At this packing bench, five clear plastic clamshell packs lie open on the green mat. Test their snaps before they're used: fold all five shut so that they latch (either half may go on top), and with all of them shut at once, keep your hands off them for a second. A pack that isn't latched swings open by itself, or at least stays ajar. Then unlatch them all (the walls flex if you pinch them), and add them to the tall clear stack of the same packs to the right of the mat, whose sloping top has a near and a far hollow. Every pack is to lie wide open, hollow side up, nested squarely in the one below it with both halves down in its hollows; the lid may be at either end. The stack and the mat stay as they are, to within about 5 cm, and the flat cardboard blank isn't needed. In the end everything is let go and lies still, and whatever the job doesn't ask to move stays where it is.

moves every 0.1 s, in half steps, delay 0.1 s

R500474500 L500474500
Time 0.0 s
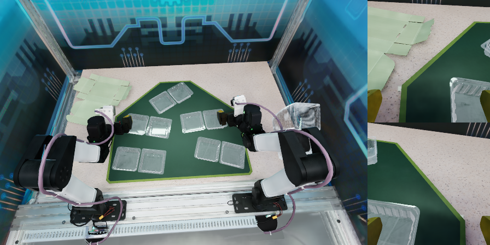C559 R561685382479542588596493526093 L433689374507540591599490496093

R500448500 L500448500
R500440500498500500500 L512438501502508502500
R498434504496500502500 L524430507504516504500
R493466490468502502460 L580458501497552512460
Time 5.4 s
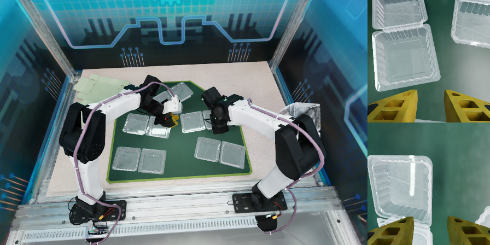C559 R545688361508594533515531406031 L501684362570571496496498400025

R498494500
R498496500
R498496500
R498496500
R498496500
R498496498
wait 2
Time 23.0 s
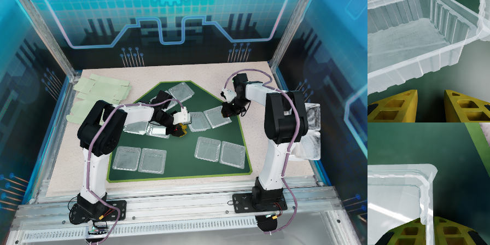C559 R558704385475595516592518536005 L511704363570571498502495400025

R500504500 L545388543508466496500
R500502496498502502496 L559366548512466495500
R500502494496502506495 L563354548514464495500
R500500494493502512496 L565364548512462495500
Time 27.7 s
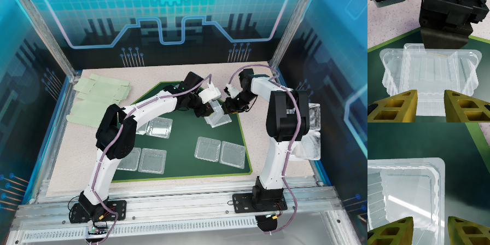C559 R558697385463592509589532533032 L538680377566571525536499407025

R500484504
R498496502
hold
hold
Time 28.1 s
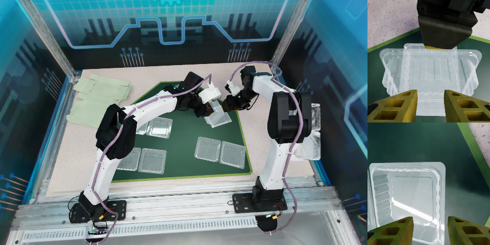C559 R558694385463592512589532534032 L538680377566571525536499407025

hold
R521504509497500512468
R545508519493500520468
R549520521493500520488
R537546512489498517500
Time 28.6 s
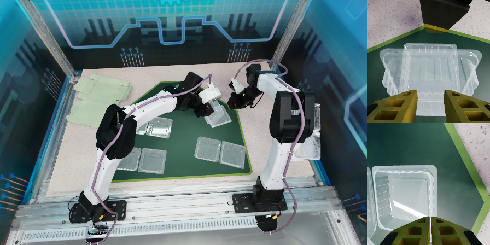C559 R561692387459590513588535534000 L538680377566571525536499407025

R503576488485494511500
R485588483486492507500
R483574487490494505500
R485566487492496504500
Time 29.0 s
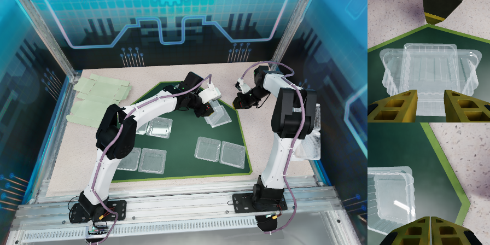C559 R568696389454588512586540531000 L538680377566571525536499407025

R485554491494496504500 L502500502
R487548491494496502500 L504500502
R487546491492496502500 L533506512
R487546489492496502500 L561518522
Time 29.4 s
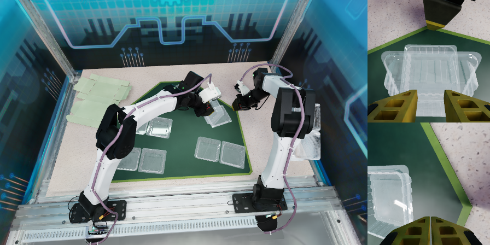C559 R567698389454588512586541532000 L539678378567570526536499407025

R487546489492496502500 L567546522
R489540489492496502500 L551592511491498509500
R491524491 L524624505487496515500
R496508500 L511624511489494515500
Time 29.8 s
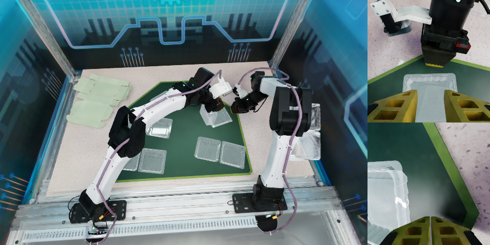C559 R566703388453588508585542531000 L551677381571565526534501406025

R502496502 L505608512493494512500
R508494502 L507590512496494508500
R520484507 L507572512500496506500
R529472512 L509562513
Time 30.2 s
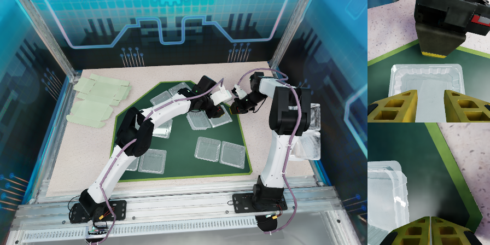C559 R566703388453588508584543533000 L551689381567570523535498406025

R529438514505502490500 L507548512
R527408510507504480500 L505540512
R524392501508504470500 L505532512
R524374497512504463500 L503530512
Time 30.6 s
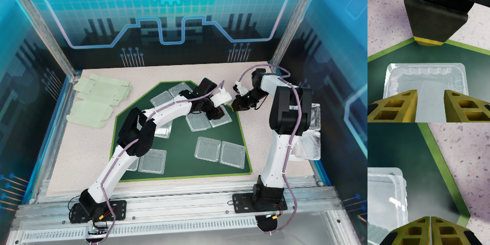C559 R568699390455589509585540534000 L552692382567571523535498406025

R520390499512504469500 L501502510
R518422495507506478500 L500476508
R522452467501514484500 L490462501
R524466441497522488500 L480464493498500506500
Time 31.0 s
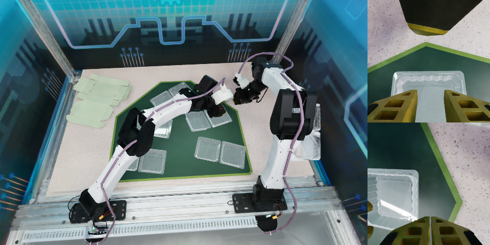C559 R568688391464592514588528538000 L553687383569568525535499406025

R520462399499532488530 L427484446495518510500
R519456381505540488530 L381476407498536508500
R518456369509548487519 L355468377502550504500
R518460371511552485500 L360450393510556493500
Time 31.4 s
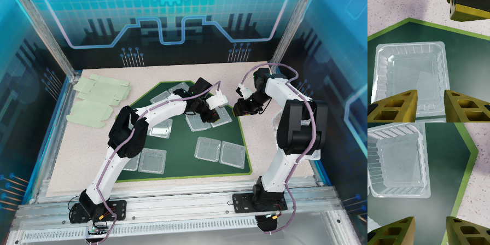C559 R569687372468594511592528526029 L542688371565575514527494404025

R518468365511556485500 L374462404513558487500
R521474357509558487500 L382486399511560491500
R523478359507558486500 L386504391506560494500
R524480363505558486500 L387510387502558496500
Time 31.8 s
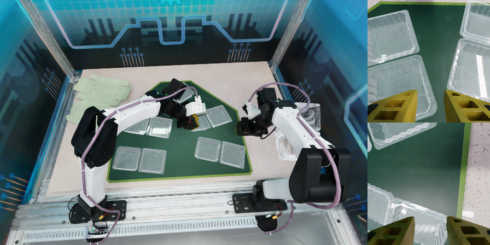C559 R569685349474595519597524510029 L523681359569573503507498400025

R524488369499554488500 L402510398498550498500
R526494369495552488500 L419510411496540498500
R528500406491544489500 L448512433494528500500
R528502438491534489500 L465514448492520500500
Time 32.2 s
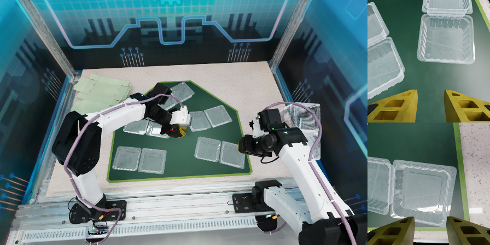C559 R568681328481593530597523491029 L508681347569572490484502401025

R530502468493528490500 L476512461490512501500
R525504479495520490500 L478512467490508501500
R523502485497516490500 L478512469488506501500
R521500489499512490500 L478512471488506501500
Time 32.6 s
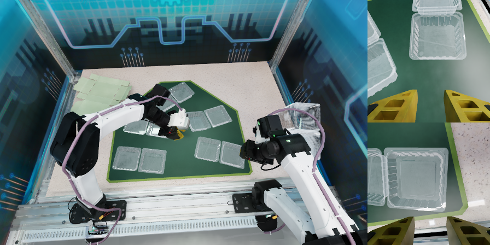C559 R569681323484595528596522482029 L507681345568572488479503402025

R521498491501512490500 L481510475490504501500
R521498491500512492500 L489504481494502502500
R518500493500510492500 L495500490
R512500495500506494500 L498498496
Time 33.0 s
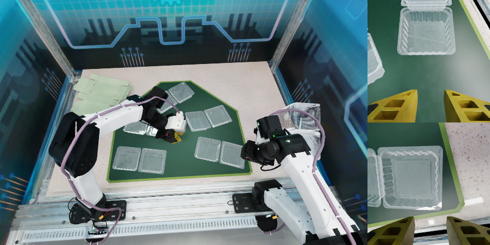C559 R570682322487595527596519479029 L505682342568572483477499403025

R508500498
R504500498
hold
hold
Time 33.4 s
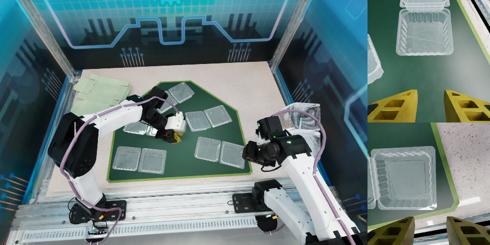C559 R572682322490596528596517476029 L505682341568572483476499403025

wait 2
R497520510
R497542516500496502500
R494572532
R491586552508494502500
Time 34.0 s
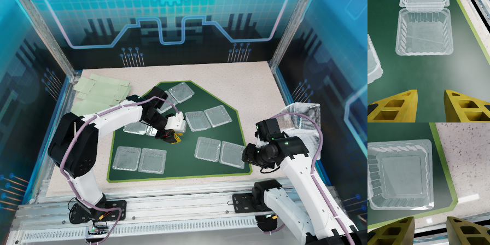C559 R572686320491596525596516476029 L505682341568572483476499403025

R488580561512492503500
R486564565516494505500
R484540567522494505500
R484528561522496505500
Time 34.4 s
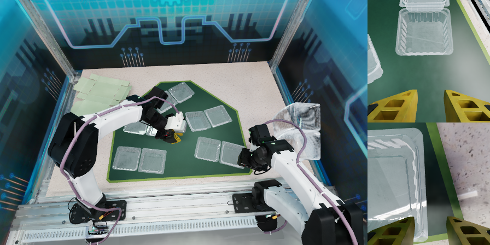C559 R572701322491598520596513476029 L505682341568572483476499403025

R487512549520496505500
R490502539516496505500
R500500500500500500500 L500500500
R500500500500500500500
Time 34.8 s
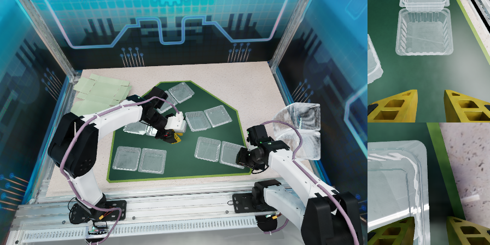C559 R571704325491597522596514476029 L505682341568572483476499403025

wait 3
R500494502
R500488504
R497484510
R497482514502500500500
R495480524508498502500
R492480536516496503500
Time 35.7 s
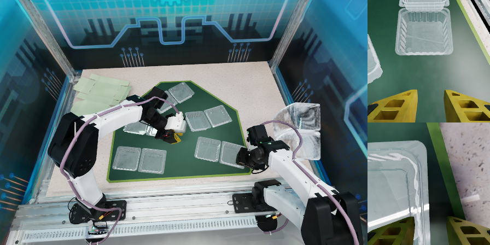C559 R571704325491597521596514476029 L505682341568572483476499403025

R492480536516496503500
R492482536516496503500
R492482534516496503500
R494482534514496503500
R494482530514496503500
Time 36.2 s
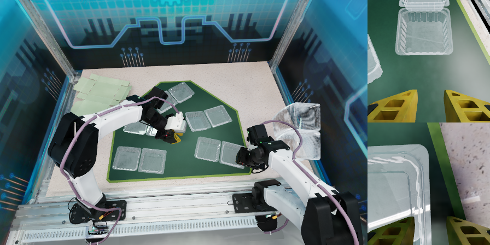C559 R571704325491597522596515477029 L505682341568572483476499403025

R494484530512496503500
R492484530512496503500
R492484528512496503500
R492484526512496503500
R495486522510496503500
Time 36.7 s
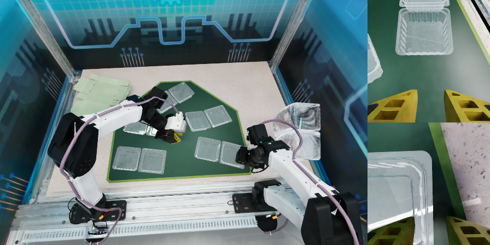C559 R571704327490596525596515477029 L505682341568572483477499403025

R495488516506498502500
R495492510
R498496504
hold
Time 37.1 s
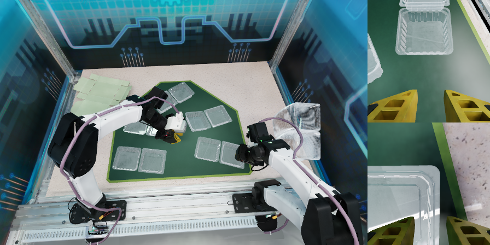C559 R571702330490595528596516479029 L505682341567572483477499403025

R500502496
R500502496
R500502496
R500502496
R500502496
R500502496
R500502496
R500502496
R500508496
R500514494
R502518494
R502520492
R502520492
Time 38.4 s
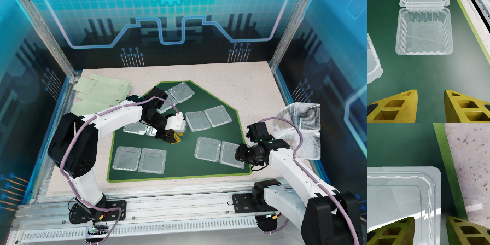C559 R570702330489595528596517479029 L505682341567572483477499403025

R501520490
R501518490
R501518490
R501518488
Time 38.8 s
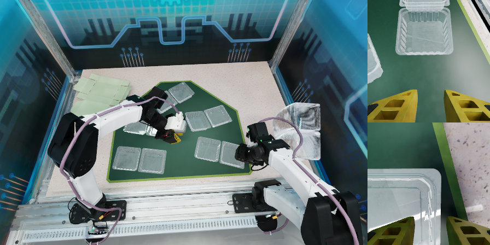C559 R570702330489595529596517479029 L505682341567572483477499403025

R501518488
R501514490496500500471
R500506496498502500471
R500502500500502500489
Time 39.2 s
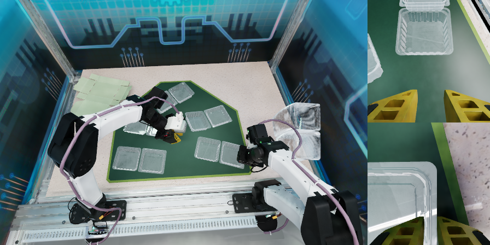C559 R570704329489595528596517479008 L505682341567572483477499403025

R504504496498502498495
R504504496498502498495
R504504496498502498495
R504504496
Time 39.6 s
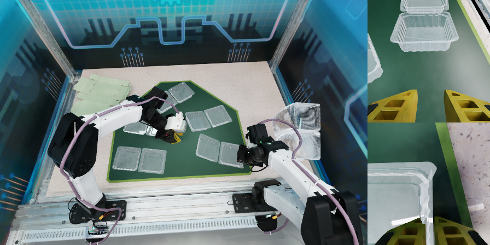C559 R570704329488595528596518479005 L505682341567572483477499403025

R504504496
R504496496
R502488496
R498484496 L502504500
R492478496 L502510500
R472478496 L508538498500498500500
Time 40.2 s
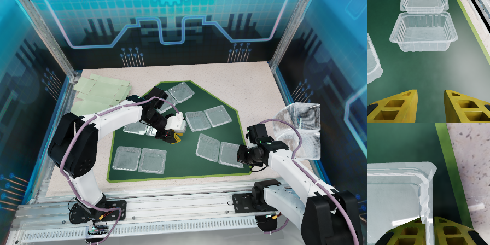C559 R570704329488595528596518479005 L505682341567572483477499403025

R452478497 L516562499500496498500
R460478500 L522576503
R480480503500506500495 L529580510504496496500
R498486508500510500495 L531578516
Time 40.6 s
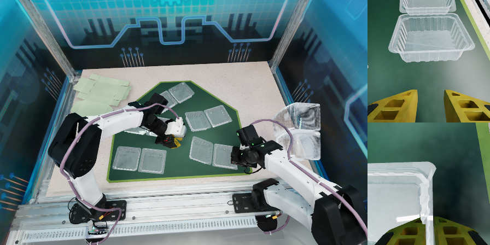C559 R563703328487595528597518483005 L505689339567572483478497402025

R502492508500506498495 L527578514
R504500508 L525566514
R504504508 L523556511
R503502510 L517542511
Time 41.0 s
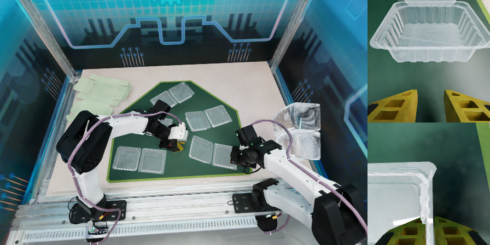C559 R563704328487595527596519480005 L507697339568571484480498402025

R504502506 L513534509
R504500502 L510530507
R504500500 L508530504
R504500500 L506532502
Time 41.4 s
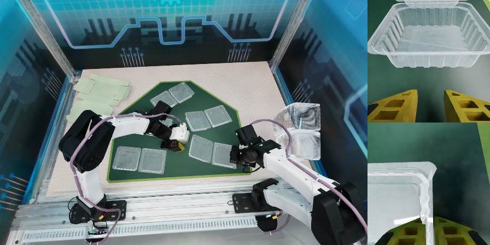C559 R562704329487595528596519480005 L509698340569571486480500402025

R506500500 L506532502
R504500500 L504526500
R504500498 L502514502
R504500498
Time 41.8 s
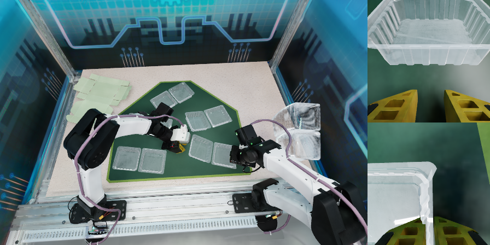C559 R562704329487595528596519480005 L509702340568571485480498402025

R504500498
R504500498
R504500498
R504500498
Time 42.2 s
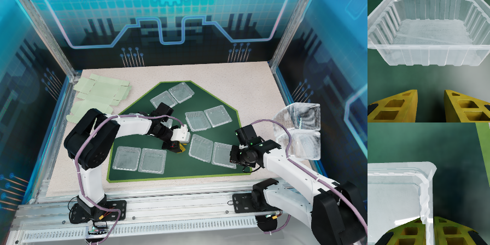C559 R562704329487595528596519479005 L509702340569571485480499402025

R504500498
R504500498
R504500498
L514498495
L531498492
L547490489
L557482491500500500500
L556434501
L551390511504496496500
